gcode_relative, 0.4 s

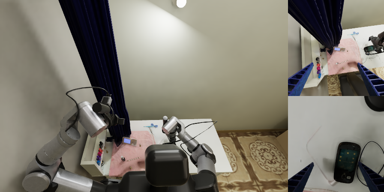R 431 -182 42, 8 -18 -98, -96 -27 -3, 103. L 340 217 528, 56 -10 -82, -17 -99 0, 103. Camera -96 56 1184, 68 -2 -73, -5 -100 -1

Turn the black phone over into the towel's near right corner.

T1 G91 G1 X-5.8 Y1.1 Z-5.7 A0.8 B0.8 C-2.6 S103.4
